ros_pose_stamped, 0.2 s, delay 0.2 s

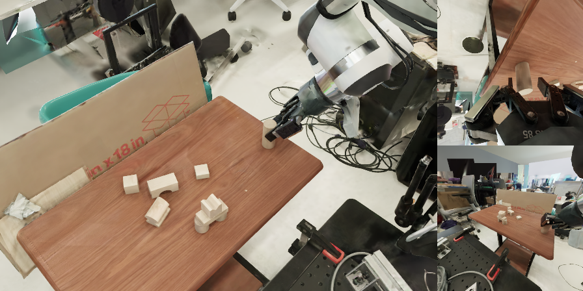R 556 -228 47, 44 42 -79, -49 85 18, 54. Camera 161 310 736, 49 -45 -75, -68 -73 0
pose: {position: {x: 0.5563, y: -0.2283, z: 0.0472}, orientation: {x: -0.217, y: 0.922, z: 0.162, w: 0.276}}
gripper: {position: 0.0543}

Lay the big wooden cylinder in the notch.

pose: {position: {x: 0.5571, y: -0.2289, z: 0.0451}, orientation: {x: -0.218, y: 0.923, z: 0.160, w: 0.275}}
gripper: {position: 0.0003}
